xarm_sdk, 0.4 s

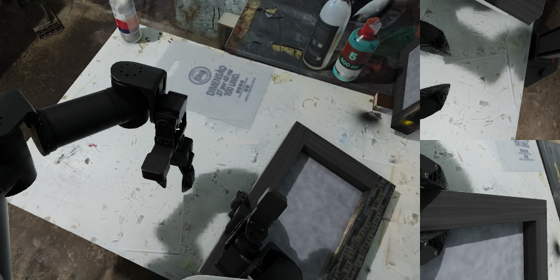R 398 10 63, 68 -6 -73, -26 -95 -17, 56. L 356 225 96, -35 -5 -94, -10 100 -1, 44. Camera 140 49 867, 44 15 -89, 33 -94 0
right.set_servo_cartesian([398.3, 9.7, 63.1, -166.9, -41.1, -24.1])
right.set_gripper_position(513)
left.set_servo_cartesian([355.5, 224.9, 95.9, -179.1, -20.4, -174.8])
left.set_gripper_position(407)

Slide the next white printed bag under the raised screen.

right.set_servo_cartesian([402.4, 21.0, 24.3, -177.7, -42.2, -16.7])
right.set_gripper_position(139)
left.set_servo_cartesian([354.6, 225.6, 95.1, -179.2, -20.5, -174.7])
left.set_gripper_position(413)
